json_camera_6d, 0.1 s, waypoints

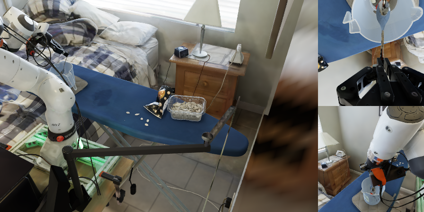R -520 -291 1558, 58 45 68, -44 -53 73, 11. Camera 914, 0 -79 -61
{"arm": {"position": [-0.520, -0.291, 1.558], "rotation": [-0.685, 0.720, 0.112, -0.436, -0.528, 0.729], "gripper": 0.011}}

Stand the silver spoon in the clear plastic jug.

{"arm": {"position": [-0.516, -0.248, 1.594], "rotation": [-0.683, 0.720, 0.120, -0.445, -0.541, 0.714], "gripper": 0.000}}
